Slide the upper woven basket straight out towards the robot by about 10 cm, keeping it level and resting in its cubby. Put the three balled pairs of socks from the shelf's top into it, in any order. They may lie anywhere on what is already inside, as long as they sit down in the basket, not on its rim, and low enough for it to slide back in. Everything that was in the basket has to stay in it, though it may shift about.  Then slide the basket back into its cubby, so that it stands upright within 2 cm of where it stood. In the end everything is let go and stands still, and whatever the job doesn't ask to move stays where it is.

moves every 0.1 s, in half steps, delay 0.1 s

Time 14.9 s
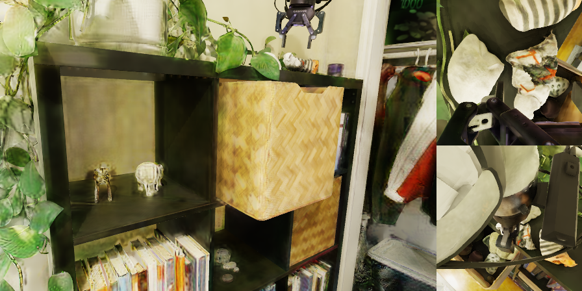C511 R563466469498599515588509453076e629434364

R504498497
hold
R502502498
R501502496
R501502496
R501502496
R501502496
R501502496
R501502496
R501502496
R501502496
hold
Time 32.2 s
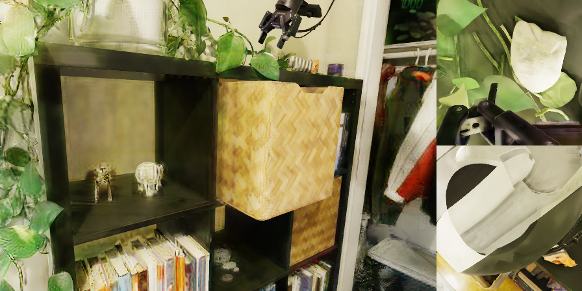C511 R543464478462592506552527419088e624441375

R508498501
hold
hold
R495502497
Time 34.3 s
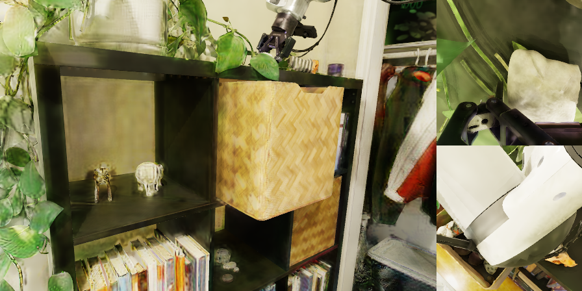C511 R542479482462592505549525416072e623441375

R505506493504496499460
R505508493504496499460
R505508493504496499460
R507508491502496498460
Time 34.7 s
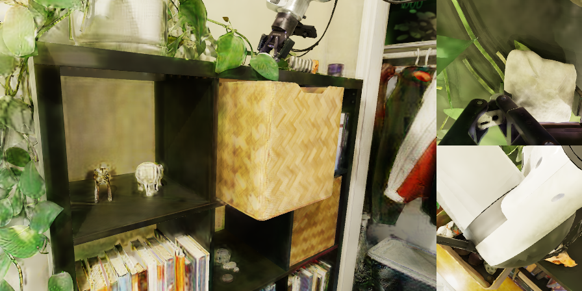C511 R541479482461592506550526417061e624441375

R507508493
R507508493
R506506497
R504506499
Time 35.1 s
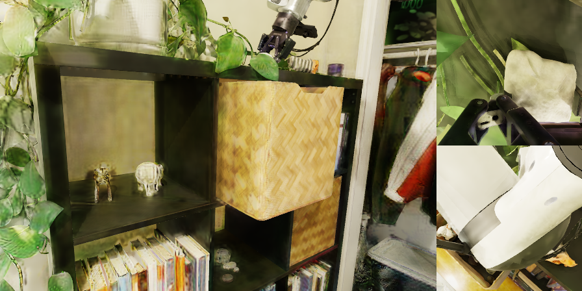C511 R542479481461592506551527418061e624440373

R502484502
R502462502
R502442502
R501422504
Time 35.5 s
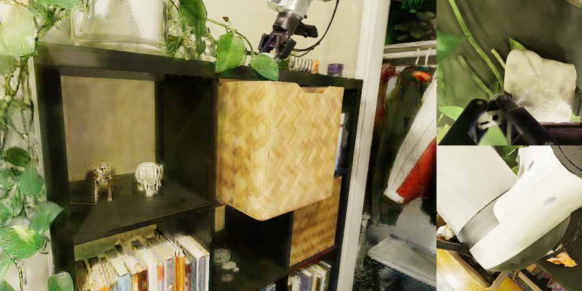C511 R542478480462592506552526419061e624440373

R499430508
R496448513
R495472517500506500490
R493484517498506500490
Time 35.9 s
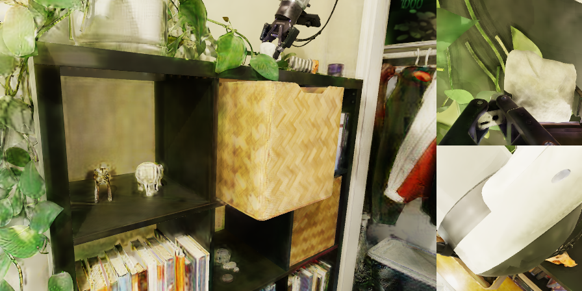C511 R543471479462592505553527420061e625440374

R492488515498506500490
R492486515498506500490
R492478515
R490470512
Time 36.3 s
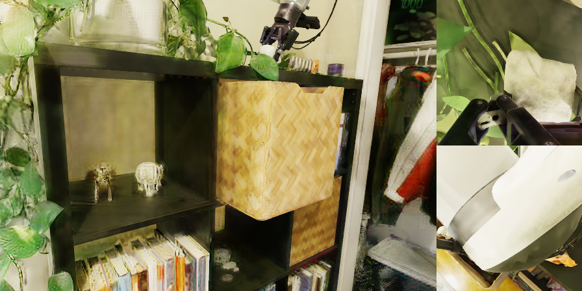C511 R544474480463593504552524418061e624441375

R487460508505502505490
R488460502505500505490
R491466497505500505490
R495480497
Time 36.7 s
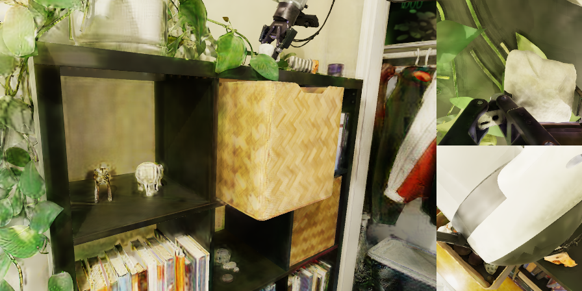C511 R543471482463593506551525418061e623443377

R497494496
R499502496
R501504496
R502504498
R502504498
R502504498
R501504496
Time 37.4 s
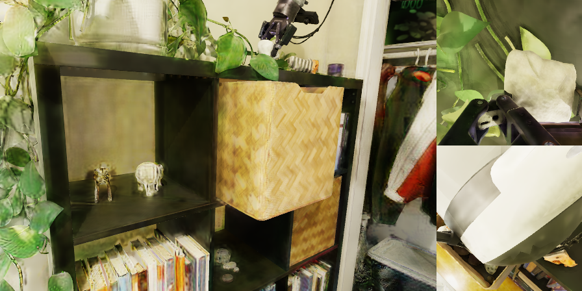C511 R542469482462592506551526418061e623443377

hold
hold
hold
hold
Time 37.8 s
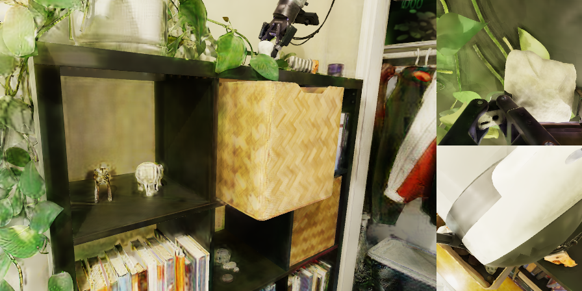C511 R542469481462592506550526418061e623442377

hold
hold
hold
hold
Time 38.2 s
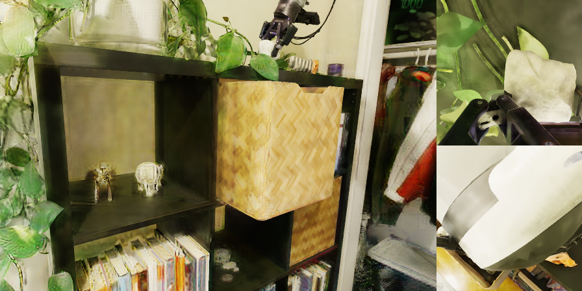C511 R542469481462592506550526418061e623442376

hold
hold
hold
hold
R501500504
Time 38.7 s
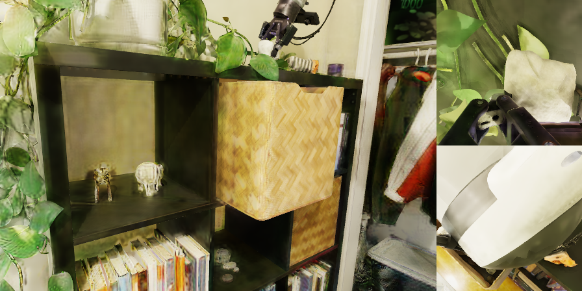C511 R542469481461592506550527418060e624441376

R503500504
R510500476498514498490
R520500448493530497490
R522500446493530497490
R528498423489538498490
R537498411488546498490
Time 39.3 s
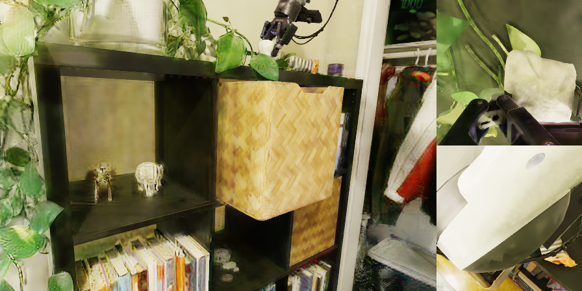C511 R542469477463593509543525413060e626438371

R533502428489538498490
R536504417490542500490
R537506413490546500490
R532508430492538499490
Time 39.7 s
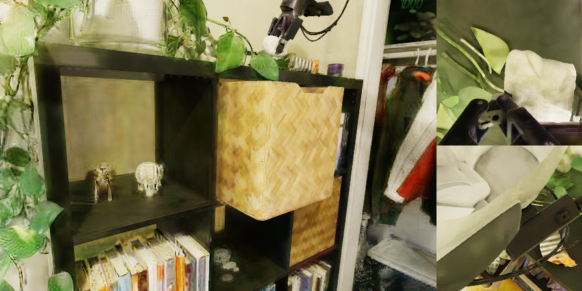C511 R546468467466593511526521406060e632432361

R530506418492542499490
R531504412489548498490
R523502430491538497490
R522500422492542499490
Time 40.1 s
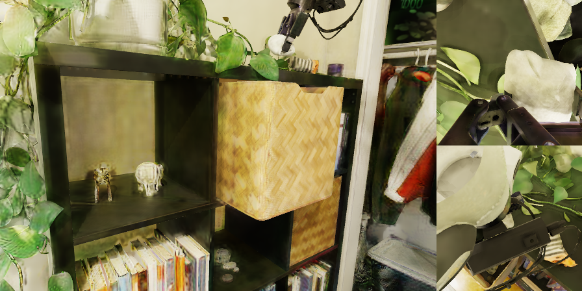C511 R550469457469594513508516402060e640428353

R523498417492548499490
R520500436494540499490
R517500426494542499490
R514498419493548497490
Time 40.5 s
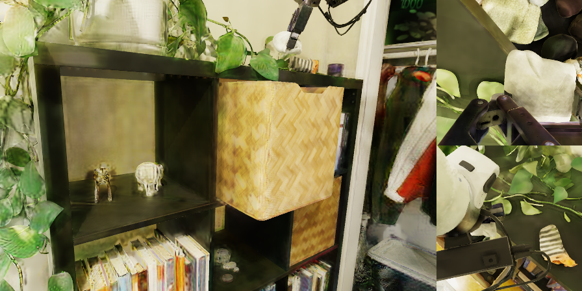C511 R552469446472595514490512401060e647427346

R510500438495540497490
R504502435493542497490
R504504435491548497490
R505516443491556495490
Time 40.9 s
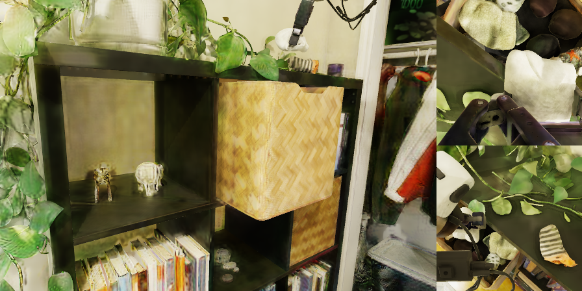C511 R552469436475596516472508404060e651426341

R507522452489560496490
R509534468489562494490
R514540484489562494490
R515544496489562494490
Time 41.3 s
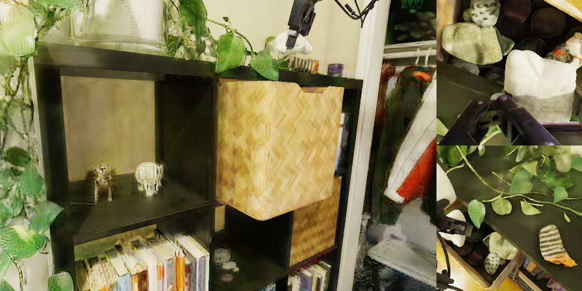C511 R550473429480597516448503415060e652426339

R516546501489562494490
R513554506489558494490
R509562509491554493490
R506578511493540493490
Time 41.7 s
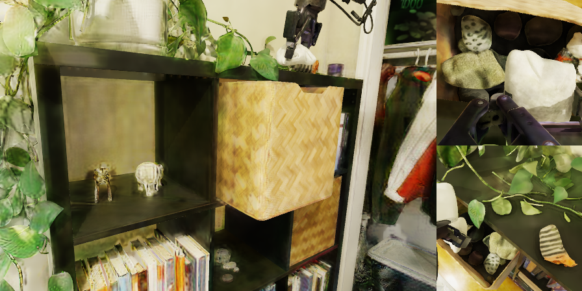C511 R552481428485598514427499431060e652426338

R502588514497526494490
R502594514501516496490
R502590512502512498490
R504578510502510498490
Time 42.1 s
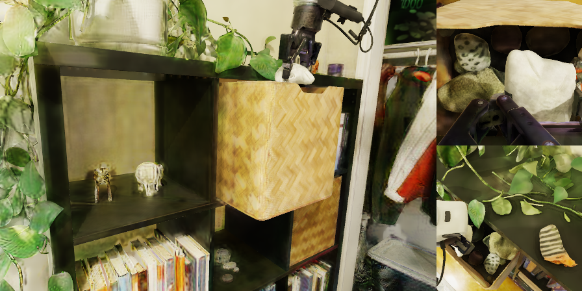C511 R552494428488598513421499439060e650426339

R506562509502508498490
R504548510504508497490
R504534510504508497490
R502528512504508497490
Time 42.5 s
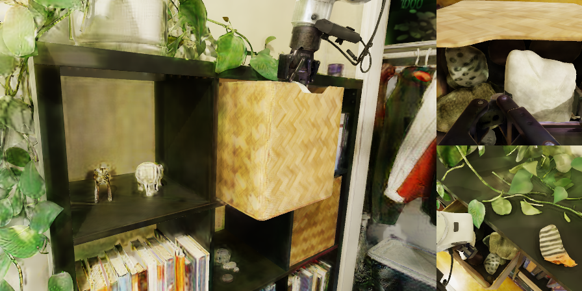C511 R552504428489599513420499440060e649426340

R502522512502508498490
R502520514502508498490
R500520514502508498490
R500520512502508498490
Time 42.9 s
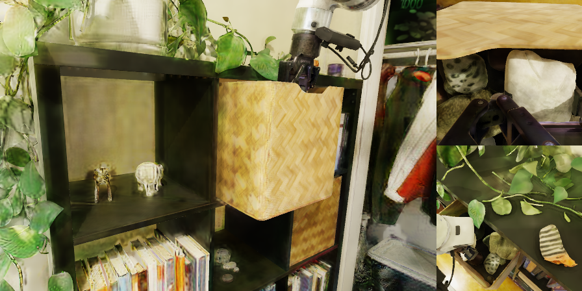C511 R553508427489598513420499440060e649426340

R500520512502508498490
R500516512502508498490
R498508512502508500517
R498502514502508500517
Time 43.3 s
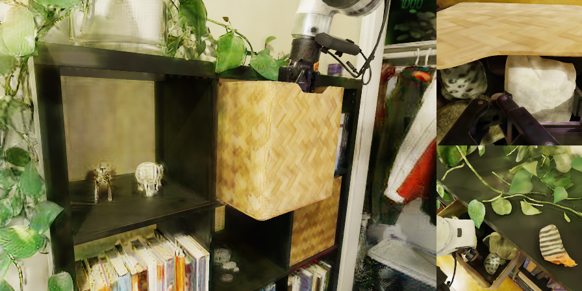C511 R553511427489599513420499440060e649426340

R498500514502508498517
R500498512502508498512
R500498512502508498500
R500498512502506498500
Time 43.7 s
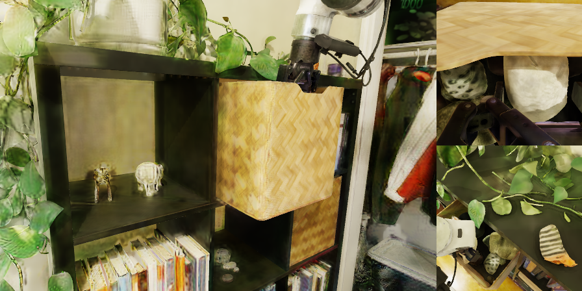C511 R553511428489598513419499441077e649426340

R498498511
R497498509
R495498505
R496498503
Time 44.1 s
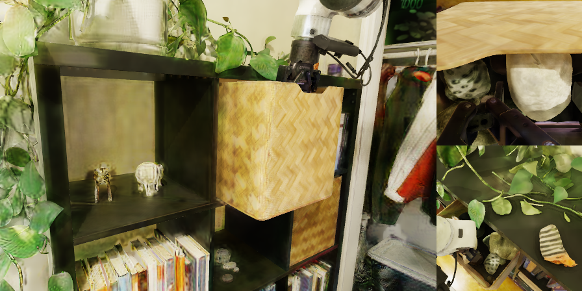C511 R553511429489598514418500443077e648426340

hold
hold
hold
hold
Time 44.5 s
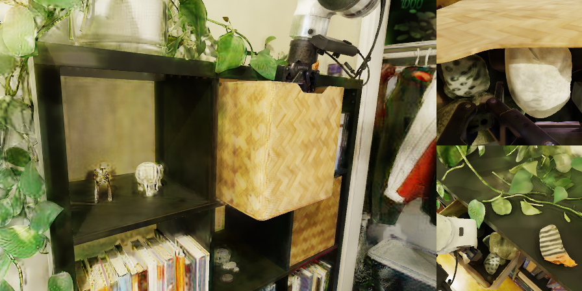C511 R552511429490598515418500443077e648426341

hold
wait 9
R500450500
R500400500
R506362515502490502511
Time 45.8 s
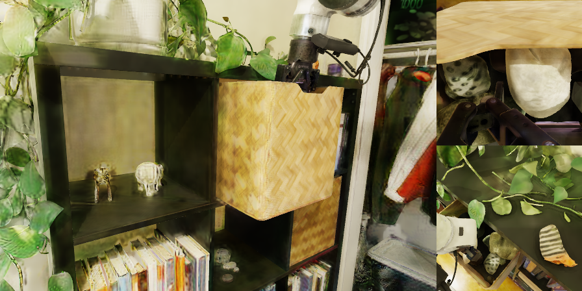C511 R552509429490599514418500443077e648426341

R512346526505480503511
R522352549507464505509
R529366570507454505500
R534382590507446507500
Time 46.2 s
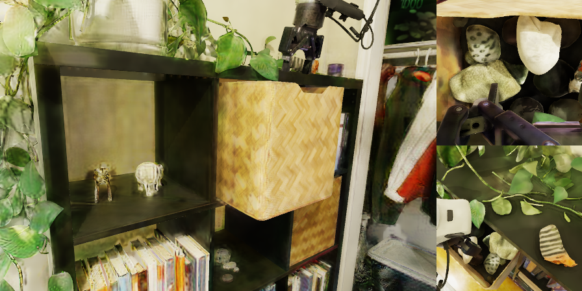C511 R555487433488598517424502436088e650426339

R534394598505442507500
R526420599505446507500
R519442598503450506500
R513460595503454506500
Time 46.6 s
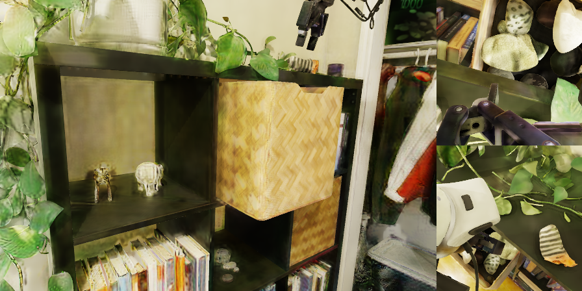C511 R563470446482597518442504419088e650426342

R501478571501466504500
R504486574503466504500
R507490580503464506500
R514490591503462508500
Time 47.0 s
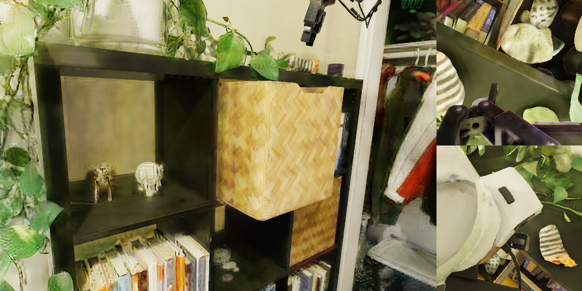C511 R567466456478596516456505410088e647427348

R512492575503470506500
R514496579503470506500
R513498583505466505500
R514498589505464507500
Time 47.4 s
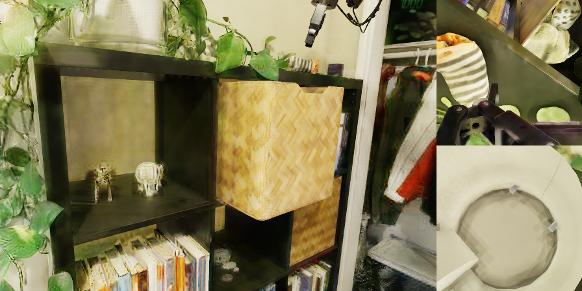C511 R572465467475596514469506405088e643428354

R510500579505470507500
R510500573505472505500
R504500564505474505500
R501498559503476506500
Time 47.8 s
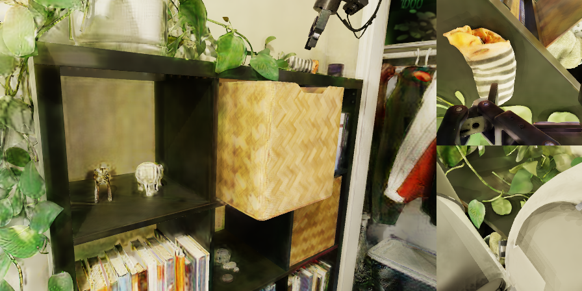C511 R576466476472595513482508402088e640430360

R500498555503480506500
R500498549503482506500
R499498543503484506500
R498498539503486506500
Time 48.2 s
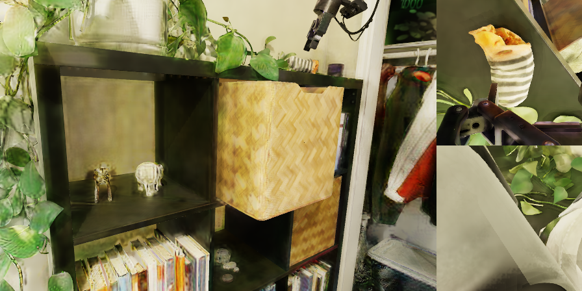C511 R577466482470595511490508401088e637432365

R498496537503488506500
R497496535505488505500
R497498535505488505500
R496498529503490506500
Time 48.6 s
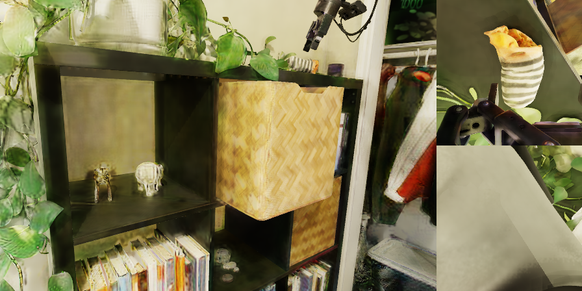C511 R578466485469595510494509401088e636434369

R494500523503492506500
R493498519501494504500
R492498515501494504500
R490498514501496504500
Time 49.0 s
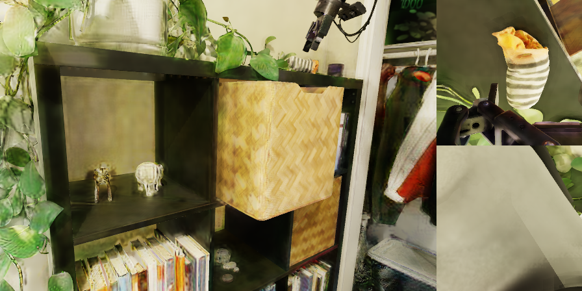C511 R579466486469595510496509401088e636435370

R492498515503496506500
R494500513
R498500511
R497500509
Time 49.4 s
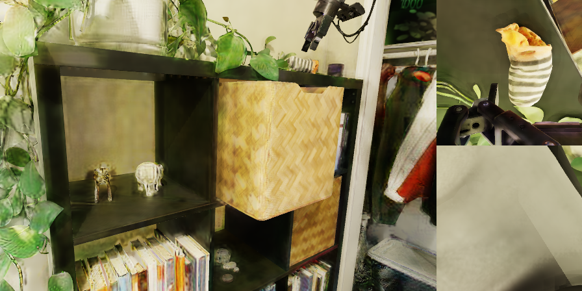C511 R578466487468594510498509400088e635435371

R497500505
hold
hold
hold
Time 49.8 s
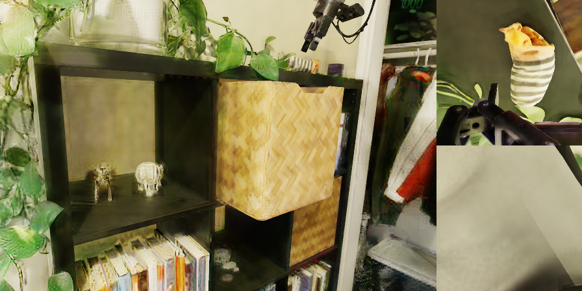C511 R578466488467594510498510400088e635436372

hold
hold
hold
hold
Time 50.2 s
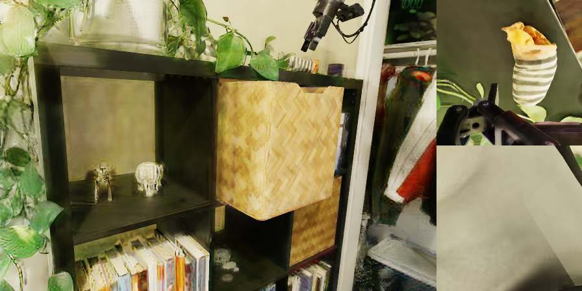C511 R578465489467594511498510401088e635436372

R499502496
R498526498500498500500
R496552501500496500500
R496572503
R498584500
R501568496
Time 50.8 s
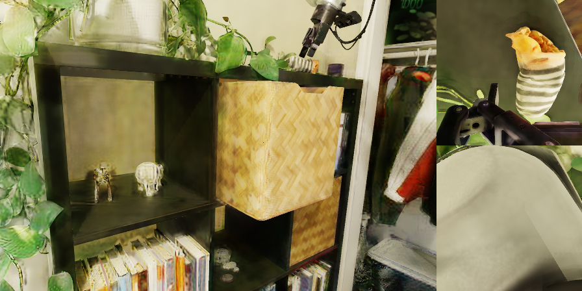C511 R577472490467594511499511401088e635436372

R503552491
R504526487500498500460
R503508483500498500460
R503498483500498500460
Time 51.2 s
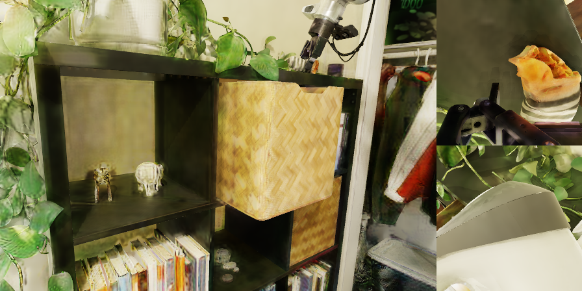C511 R577481492467594510499510401081e635436372

R503494483502498500460
R503496483502498500460
R503498483500498500460
R504500485500498500460
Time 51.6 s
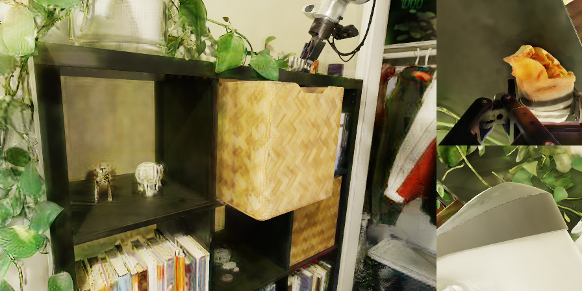C511 R577480491467594510499511401054e635435371

R505500491500498498460
R504500497500500498460
hold
hold
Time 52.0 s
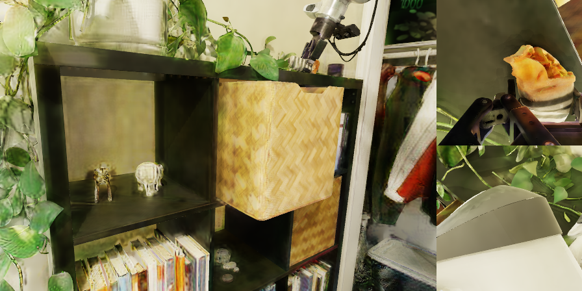C511 R577480489467594510500510401054e636434369

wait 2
R500478502
R500458502
R500438502
R500426500
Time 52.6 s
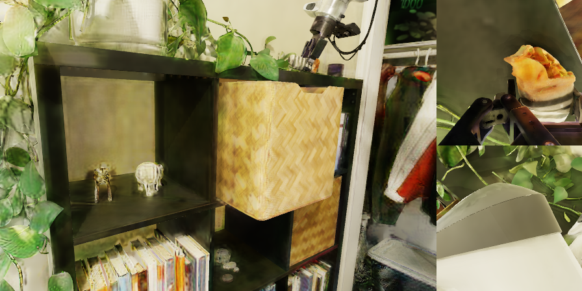C511 R577478489467594511501511401054e636434369

R502442502
R505464505
R504486510
R504498510496504499490
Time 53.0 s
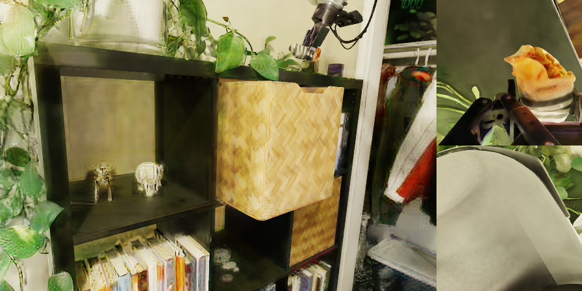C511 R577470488466593511502513401054e636434370

R502502512496504499490
R502502510496504499490
R502498510
R499494508
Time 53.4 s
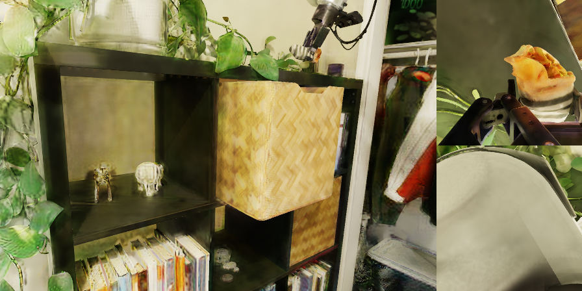C511 R578471489467594510501511401054e636435370

R497490505
R496490501
R496494499
R497496496
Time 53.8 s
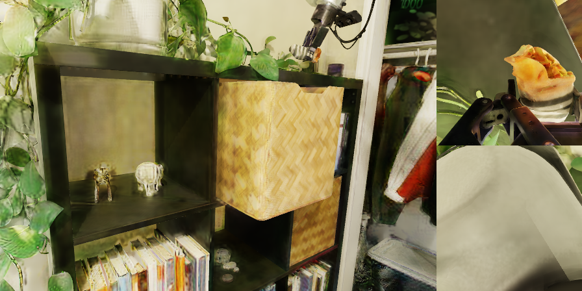C511 R578470490468594510500511401053e635436372

R497500496
R497502496
R497502496
hold
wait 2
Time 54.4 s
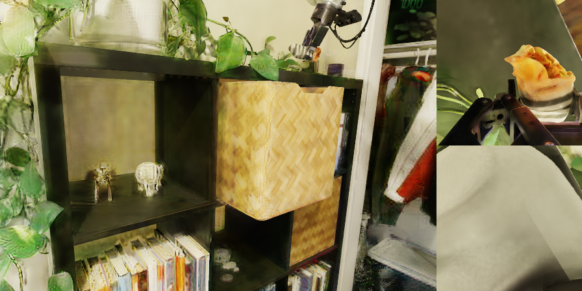C511 R577470490467594510500511401053e635436372

hold
R497502468500510498490
R493502440501522494490
R491502418503528491490
R488498399506532489490
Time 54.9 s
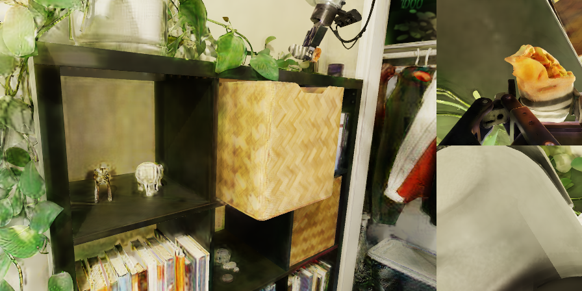C511 R576470487469594511494509401053e636435369

R490496388506534489490
R497500389506534489490
R499504389507534491490
R501506392509534491490
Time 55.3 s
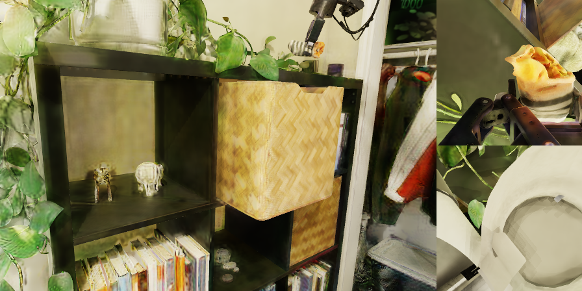C511 R573469473476596515478510403053e641430357

R500508399509534491490
R498508399508534489490
R496508399508536489490
R495506406509534491490
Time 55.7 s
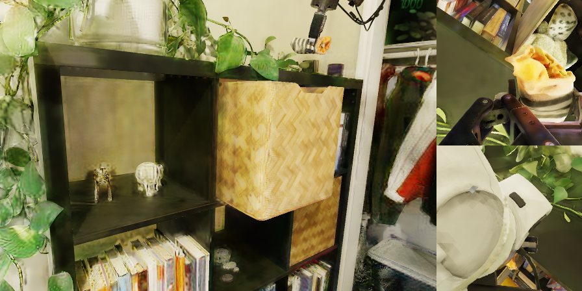C511 R571469458485597519462512408053e646427347

R499518419508538489490
R505528430508544487490
R511548454507548483490
R514560472507550483490
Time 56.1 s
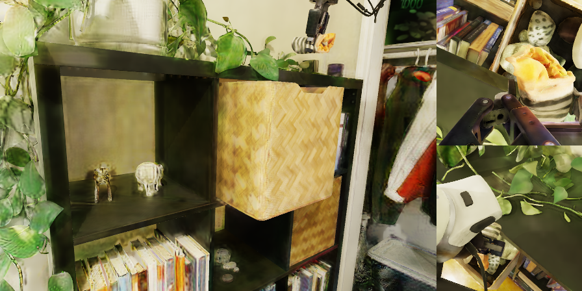C511 R569471447494597523445516418053e649426341

R515578490506538485490
R516588499506526489490
R513582508505516493490
R510586513507508495490
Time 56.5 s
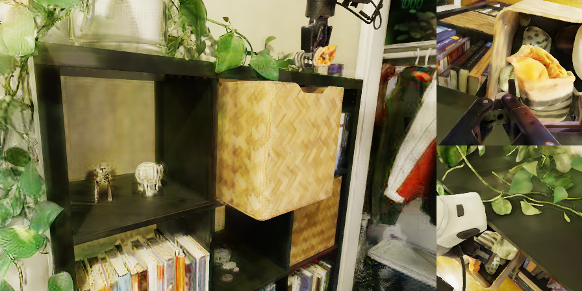C511 R569482443504597523432520430053e649426340

R508588511508504497490
R506590509508500497490
R506586509508500499490
R506574509508498499490
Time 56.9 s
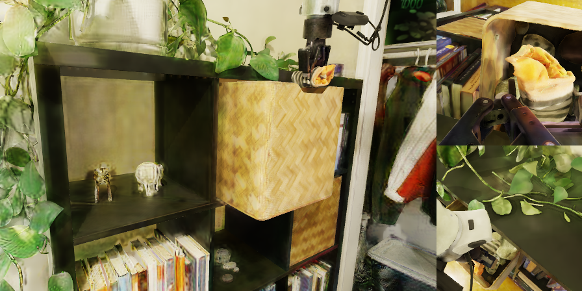C511 R570495443506597523430520432053e648426340

R506560509508498499490
R505548507508498499490
R503536508508498499490
R503530508508498499490
